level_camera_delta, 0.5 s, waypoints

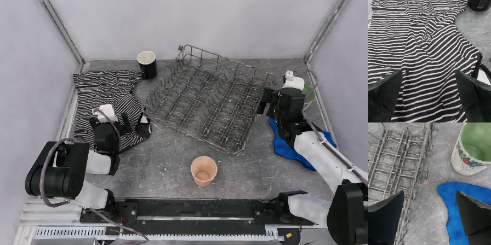R 323 710 470, 20 50 85, 97 3 -24, 88. L -307 787 463, -19 21 96, 98 1 20, 88. Camera 858, -2 87 49, 100 3 0

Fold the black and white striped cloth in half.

L446467529477496494486
